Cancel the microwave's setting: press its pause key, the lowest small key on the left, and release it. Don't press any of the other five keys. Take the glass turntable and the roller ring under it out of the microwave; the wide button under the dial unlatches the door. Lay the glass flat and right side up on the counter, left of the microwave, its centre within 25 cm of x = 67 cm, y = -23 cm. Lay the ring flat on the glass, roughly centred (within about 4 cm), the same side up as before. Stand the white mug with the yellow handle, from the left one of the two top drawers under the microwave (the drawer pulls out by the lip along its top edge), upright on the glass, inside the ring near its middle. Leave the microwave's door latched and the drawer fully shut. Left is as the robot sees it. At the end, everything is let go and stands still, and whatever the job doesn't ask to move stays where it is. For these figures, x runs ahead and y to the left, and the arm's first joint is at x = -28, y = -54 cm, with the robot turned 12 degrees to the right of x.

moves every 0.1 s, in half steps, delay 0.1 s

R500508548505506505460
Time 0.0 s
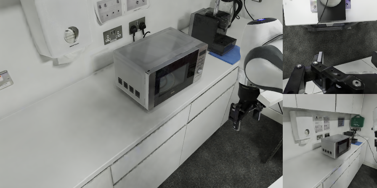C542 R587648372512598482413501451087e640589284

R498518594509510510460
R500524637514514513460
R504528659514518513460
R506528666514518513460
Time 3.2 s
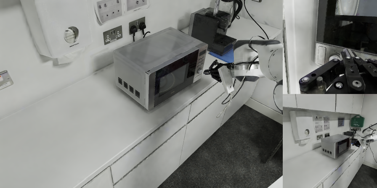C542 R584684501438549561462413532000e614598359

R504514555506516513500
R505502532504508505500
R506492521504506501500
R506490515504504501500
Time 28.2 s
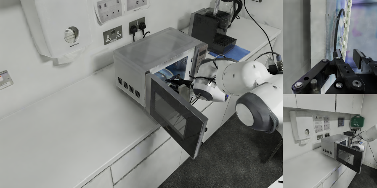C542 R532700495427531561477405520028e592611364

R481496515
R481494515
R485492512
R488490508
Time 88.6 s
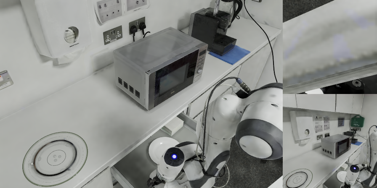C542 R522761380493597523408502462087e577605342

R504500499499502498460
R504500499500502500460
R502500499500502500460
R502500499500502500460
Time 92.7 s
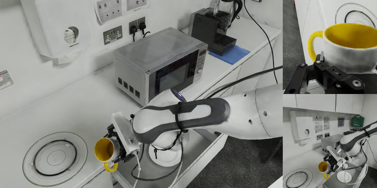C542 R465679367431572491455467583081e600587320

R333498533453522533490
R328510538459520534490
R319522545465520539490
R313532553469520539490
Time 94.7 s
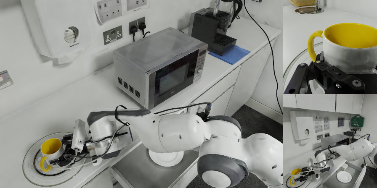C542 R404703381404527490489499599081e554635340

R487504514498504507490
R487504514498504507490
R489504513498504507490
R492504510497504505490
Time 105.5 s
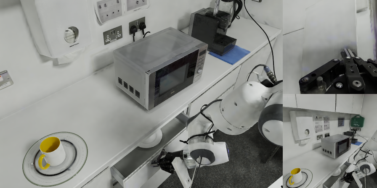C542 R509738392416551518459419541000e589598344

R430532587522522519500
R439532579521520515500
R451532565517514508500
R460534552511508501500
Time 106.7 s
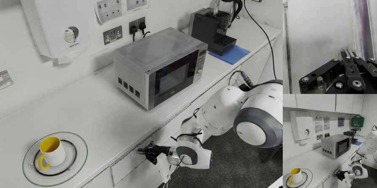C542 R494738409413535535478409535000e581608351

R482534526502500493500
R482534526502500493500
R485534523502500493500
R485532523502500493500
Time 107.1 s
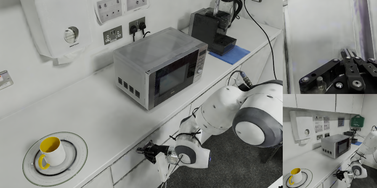C542 R493738410413535536478409535000e580608352

R485532523502500493500
R485532523502500493500
R485532523502500493500
R485532523502500493500
R485532523502500493500
R485532523502500493500
R506526500502500493500
R527522478502500493500
R547512458502500493540
R562500440501500496540
R567478434501500496540
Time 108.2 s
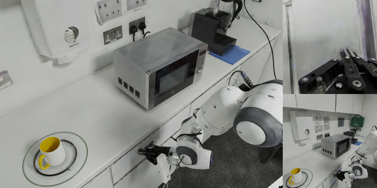C542 R496739408414536535477409535007e581607351

R567460434503500495540
R564448437503500497540
R562442438503500497540
R548458454503500497540
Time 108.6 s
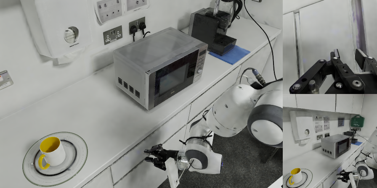C542 R503733400414537535476410536040e587601346

R533478468503500497540
R521494484503500497535
R512508491503500495526
R507514496503500495518
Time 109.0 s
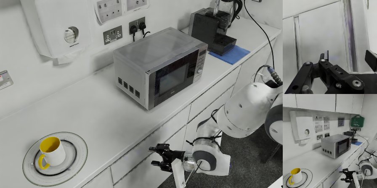C542 R508728395413536535477409535074e592595341

R505516496503500495510
R503514497
R502512499
R500510500
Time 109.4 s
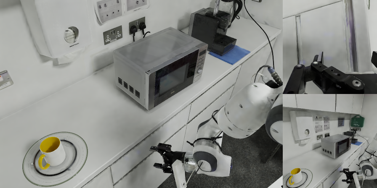C542 R508728395414536535476409534087e592595341

R501510502
R501508502
R499506502
R499504502
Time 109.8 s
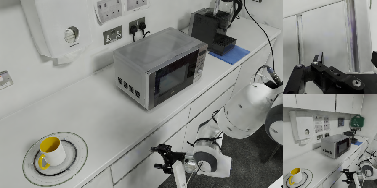C542 R509729394414537536475409534087e592595341

R497502503
R497500503
R497500503
R497500503
hold
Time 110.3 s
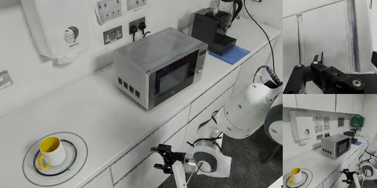C542 R509729395414537536475409534087e592596341

hold
hold
hold
hold
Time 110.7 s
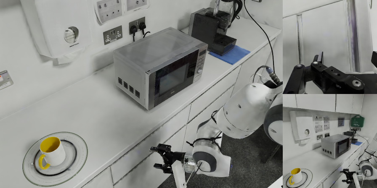C542 R508729395414537536475409534087e592596341

hold
hold
hold
hold
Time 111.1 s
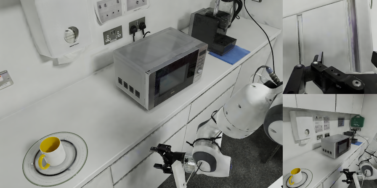C542 R508730395414537536475409534087e592596341

hold
hold
hold
hold
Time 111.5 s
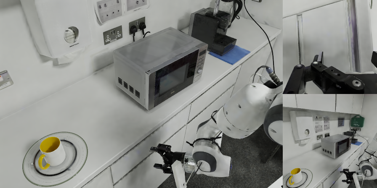C542 R508730395414537536475409534087e592596341

hold
hold
hold
hold
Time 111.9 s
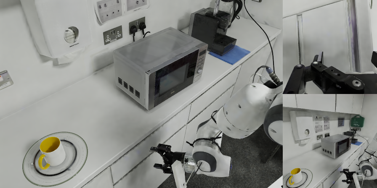C542 R508730395414537536475409534087e592596341

done
